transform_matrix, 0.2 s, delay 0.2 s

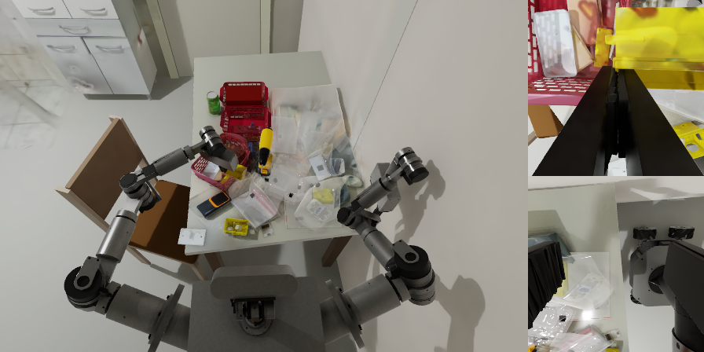R 340 -443 229, -5 1 -100, -100 1 5, 72. L 553 118 179, 17 -8 -98, -49 -87 -1, 1. Camera -148 -11 1242, 53 -3 -85, -4 -100 1
right matrix: -0.010 -0.999 -0.047 0.340 -1.000 0.010 0.007 -0.443 -0.006 0.047 -0.999 0.229; gripper: 0.072
left matrix: 0.856 -0.488 0.169 0.553 -0.481 -0.873 -0.081 0.118 0.187 -0.012 -0.982 0.179; gripper: 0.001

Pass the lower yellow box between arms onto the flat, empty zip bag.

right matrix: -0.011 -0.999 -0.046 0.340 -1.000 0.011 0.006 -0.442 -0.006 0.046 -0.999 0.229
left matrix: 0.905 -0.425 0.021 0.497 -0.425 -0.905 0.003 0.098 0.018 -0.012 -1.000 0.166; gripper: 0.000
